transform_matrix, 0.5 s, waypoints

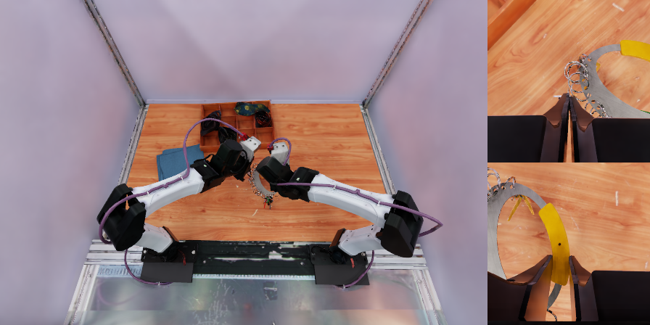R 236 -85 140, 70 6 -72, 17 -98 8, 18. L 282 19 145, 57 -57 -59, -69 -72 3, 3. Camera -167 19 944, 51 2 -86, 1 -100 -1
right matrix: 0.698 0.170 0.696 0.236 0.176 -0.982 0.064 -0.085 0.694 0.078 -0.715 0.140; gripper: 0.018
left matrix: 0.441 -0.695 0.568 0.282 -0.398 -0.719 -0.571 0.019 0.805 0.026 -0.593 0.145; gripper: 0.003

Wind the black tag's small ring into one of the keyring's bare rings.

right matrix: 0.697 0.164 0.698 0.237 0.169 -0.984 0.062 -0.086 0.697 0.075 -0.713 0.141; gripper: 0.000
left matrix: 0.449 -0.693 0.565 0.279 -0.403 -0.721 -0.564 0.022 0.798 0.026 -0.603 0.142; gripper: 0.000
